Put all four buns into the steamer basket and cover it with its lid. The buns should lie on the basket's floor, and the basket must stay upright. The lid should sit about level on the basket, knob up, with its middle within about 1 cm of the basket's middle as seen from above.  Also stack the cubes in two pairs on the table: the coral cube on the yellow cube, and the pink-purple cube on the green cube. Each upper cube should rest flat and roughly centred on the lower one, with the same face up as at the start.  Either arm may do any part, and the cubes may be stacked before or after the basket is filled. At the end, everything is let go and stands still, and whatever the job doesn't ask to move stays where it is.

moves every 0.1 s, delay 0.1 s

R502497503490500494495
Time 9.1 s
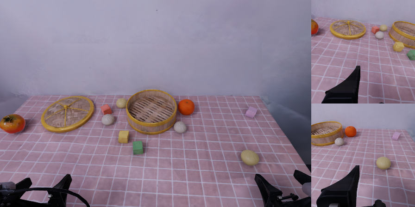C543 R573597289491537593600501509100 L430598287501542591599487505100

R505495507479499488495
R507494515471497485486
R507494521469495485488
R508502529468493488487
R510509534467491490492
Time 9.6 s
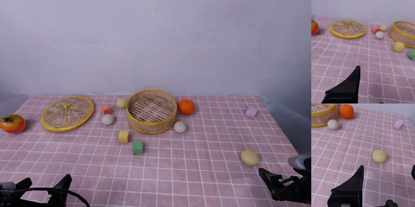C543 R575595294496565576598489514082 L430598287501542591599487505100

R511520539467489495500
R512528542467488498500
R512532537472489500500
R510531530477490502500
R507521517486494502500
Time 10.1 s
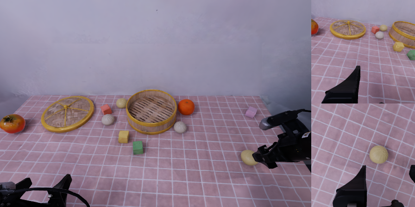C543 R579603308494591541595493531077 L430598287501542591599487505100

R503510508493497502500
R501504502497499501500
R501502501
hold
hold
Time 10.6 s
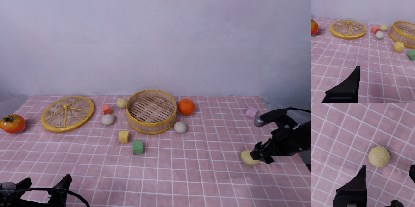C543 R580608312490595530593498537077 L430598287501542591599487505100

hold
hold
hold
hold
hold
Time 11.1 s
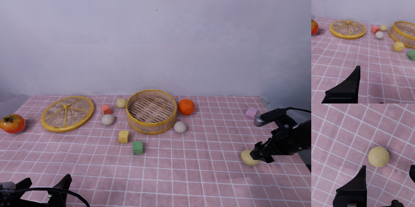C543 R580608312490595529593499537077 L430598287501542591599487505100

R498509502
R497518504501500500500
R496529508
R495537509
R494534509
R495529507
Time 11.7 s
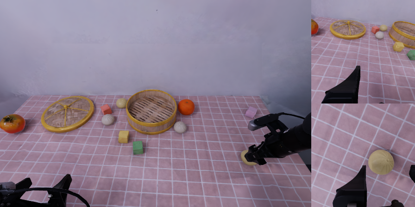C543 R580617315490595529593499536077 L430598287501542591599487505100

R496521505
R496517504
R497510501
R497506499
R498503498
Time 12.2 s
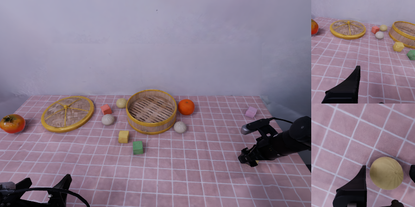C543 R579624317490595530593499536077 L430598287501542591599487505100

R498503498
R498503497
R498503498
R498502498
hold
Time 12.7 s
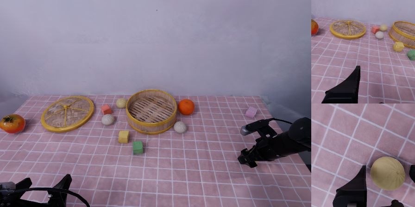C543 R579625317490595530593499537077 L430598287501542591599487505100

hold
hold
hold
hold
R500500500500500500460
R500500500500500500460
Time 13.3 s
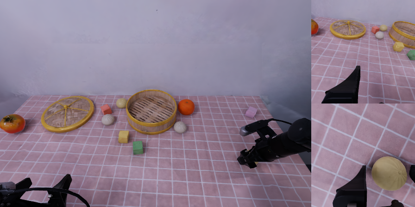C543 R578625317490595530593498537077 L430598287501542591599487505100

R500500500500500500460
R501499500500500500460
R495487504500500500460
R490475507500500500460
R477459514501499500490
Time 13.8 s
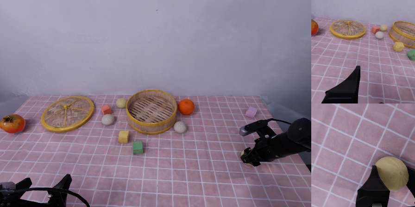C543 R578624317490595529593499537044 L430598287501542591599487505100

R469448520502498500490
R457448527502497500490
R449452530502496501490
R441462534502495501490
R437473535502495501490
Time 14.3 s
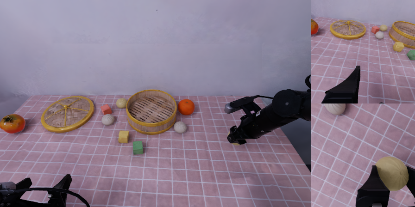C543 R561606327487594531591499542044 L430598287501542591599487505100

R435484537501495500490
R434490538502495500490
R434493539502495500490
R434494539502495501490
R434495539502495501490
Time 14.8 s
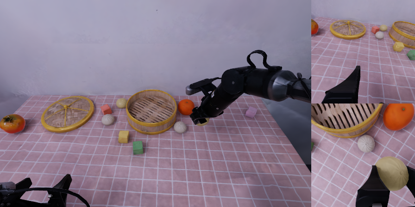C543 R533602343483594531587499549044 L430598287501542591599487505100

R434496539502495501490
R437502538502495500490
R440508536502496500490
R455518528499497498490
R470525520496499496490
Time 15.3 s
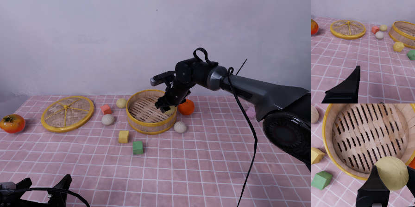C543 R505606358480593531583499556044 L430598287501542591599487505100

R486525511496500496490
R496522506497501497490
R500515505
R501509505
R500501506
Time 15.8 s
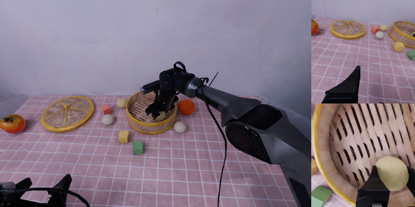C543 R499618361483595525582500557044 L430598287501542591599487505100

R500496506
R501495505
R501496504
R501496504
R501496504
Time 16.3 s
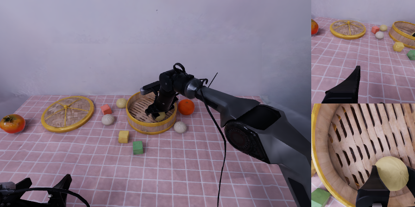C543 R499619361483595525583500556044 L430598287501542591599487505100

R501496503
R501496502
R500497502
R500497501
R500497501
R500497501
R500497501
R500498501
R500498501
R500498501
R500498501
hold
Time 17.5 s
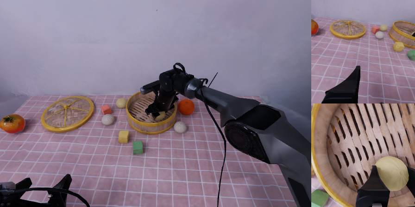C543 R499618362483595527583499556044 L430598287501542591599487505100

hold
hold
hold
R501500500500500500518
R500500500500500500518
R502488498500500500515
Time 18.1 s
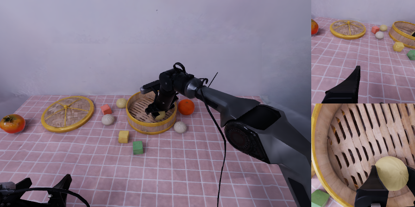C543 R499618362483595527583499556046 L430598287501542591599487505100

R504477495
R512467489501498501500
R519463485503495502500
R530473479505491503512
R535484477507488505512
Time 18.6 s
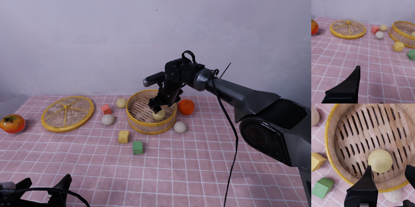C543 R503606359481594530581498558064 L430598287501542591599487505100

R540496474508486506509
R543503473508485507500
R541510475508486508500
R537514478508487508500
R527520483506490506500
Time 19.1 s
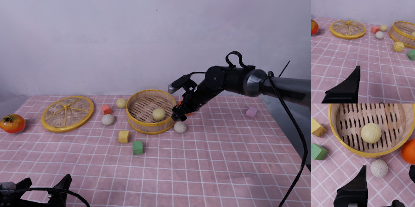C543 R521603349466588534569499572075 L430598287501542591599487505100

R518524487504493504500
R509518492502497502500
R503511496
R501505498
R500503498
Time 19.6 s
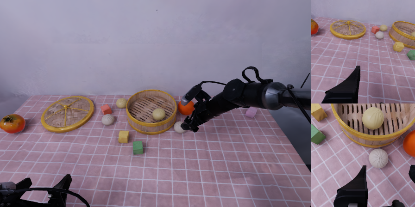C543 R527609345460584536563498577075 L430598287501542591599487505100

R500504497
R500504497
R500504497
R500503498
R500502499
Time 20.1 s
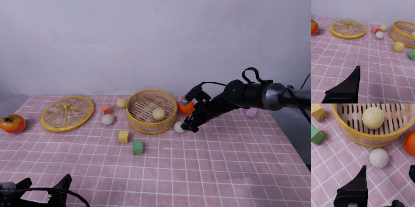C543 R527609344460584535564498577075 L430598287501542591599487505100

hold
hold
R494513505
R488526510
R483535513
R481537515
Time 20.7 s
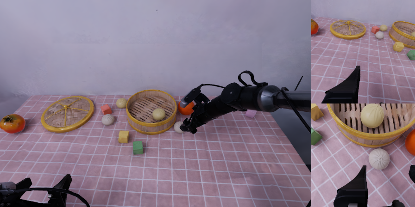C543 R526614346460584536565499576075 L430598287501542591599487505100

R482529513
R485521511
R490511507
R493505504
R495502502
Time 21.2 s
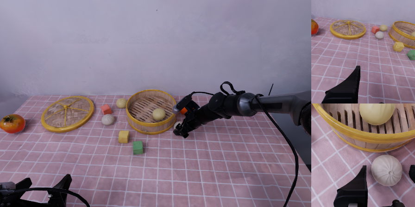C543 R522624350460585535565499576075 L430598287501542591599487505100

R495501502
R495501501
R495501501
R496501500
R497501500
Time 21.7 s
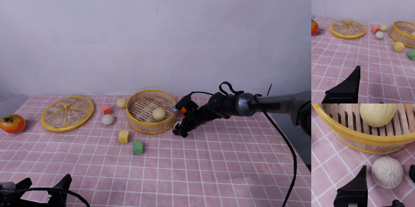C543 R521624350460584536564498577075 L430598287501542591599487505100

hold
hold
hold
hold
R500500500500500500460
R500500500500500500460
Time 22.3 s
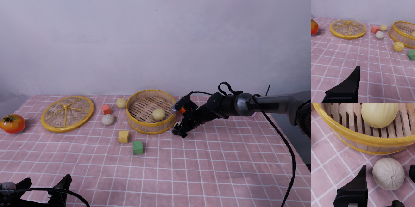C543 R521624350460584535564498577068 L430598287501542591599487505100

R500500500500500500460
R501499500500500500460
R505486497500500500460
R509474494500500500460
R509457493500505500460
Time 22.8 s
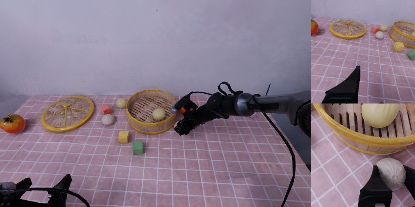C543 R521624350460584535564499577041 L430598287501542591599487505100

R510446494501510501490
R502448505501516502490
R493453515501519502490
R481465527501521502490
R476474533502522502490
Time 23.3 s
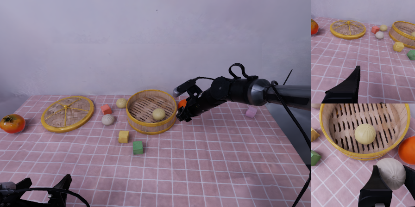C543 R521605353465583543576499565041 L430598287501542591599487505100

R471487539502524502490
R469497542501525502490
R467506545501527501490
R467511547501529501490
R476521538498522500490
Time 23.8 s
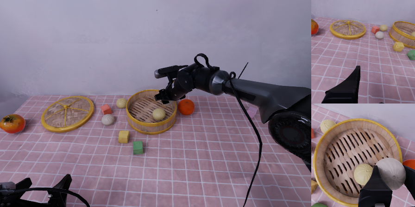C543 R506602370480581555594499535041 L430598287501542591599487505100

R485529527495514499490
R494530514495506498490
R501527509496503498490
R503520505498502499490
R502513504
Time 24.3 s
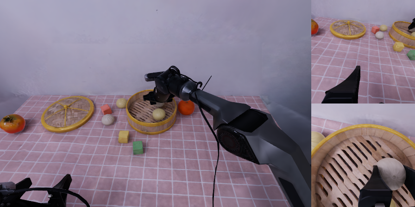C543 R500614379490584553598498521041 L430598287501542591599487505100

R503504504
R502498504
R502498504
R503498504
R503497504
R503497504
R503498503
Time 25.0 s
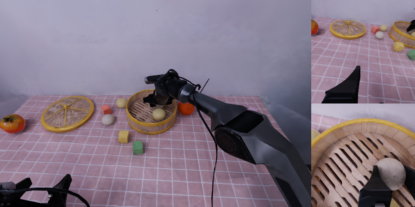C543 R499618379490585552598499520041 L430598287501542591599487505100

R503498503
R502498502
R502499501
hold
hold
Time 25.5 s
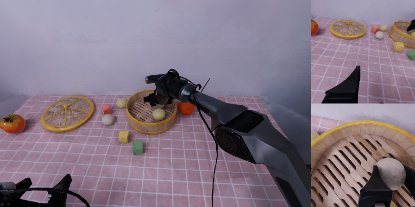C543 R500618380490584553598499520041 L430598287501542591599487505100

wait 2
R500500500500500500521
R500500500500500500521
R501487496500500500518
R501474492
R508465489
R515462486
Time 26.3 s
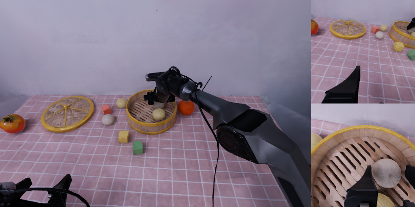C543 R500615380490584554598499520061 L430598287501542591599487505100

R537471485497503499500
R557482486496507499500
R574492489495513499500
R580497491495518500500
R581499491495520500500
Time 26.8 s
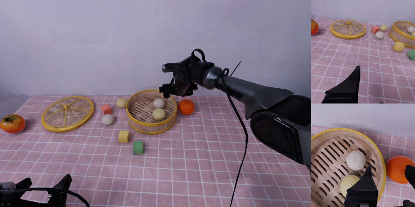C543 R520603375496585552599498510061 L430598287501542591599487505100

R581500491495521500500
R582501491496521501500
R582501491496521501500
R582501491495521501500
R582501490495520501500
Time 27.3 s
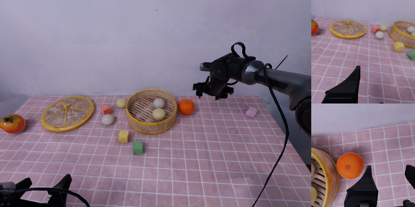C543 R554602372511588546598499480061 L430598287501542591599487505100

R582503488495521501500
R581505486494521502500
R577510486494520503500
R574513486494518503500
R555520489495512503500
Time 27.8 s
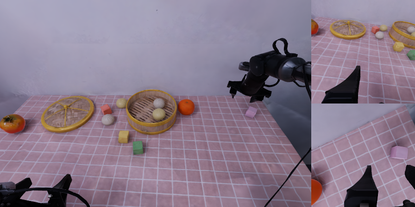C543 R586602370521590539589499455061 L430598287501542591599487505100

R538527491495506502500
R516523495496501501500
R503517497497499501500
R497510498
R496508498
